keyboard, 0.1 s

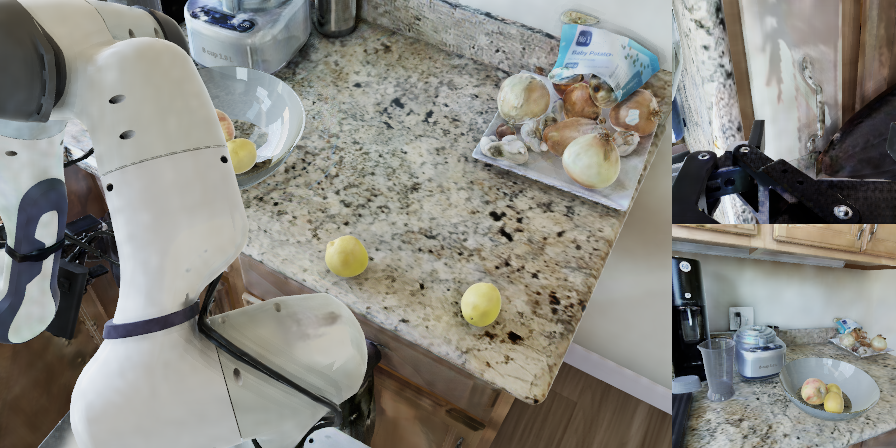R -389 906 669, 48 50 72, -35 86 -36, 88. Camera 846, 0 78 62, 100 0 0

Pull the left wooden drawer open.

> a1 f6 w1 q1 l1
